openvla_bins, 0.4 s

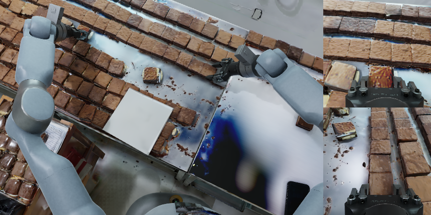R 194 -144 1166, -55 -1 84, 46 -84 29, 52. L -336 -321 1216, 21 -24 95, 93 34 -12, 54. Camera 1070, 0 -32 -95

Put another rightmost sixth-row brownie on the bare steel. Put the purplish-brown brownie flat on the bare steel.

136 119 87 127 128 128 127 136 120 88 127 128 128 128
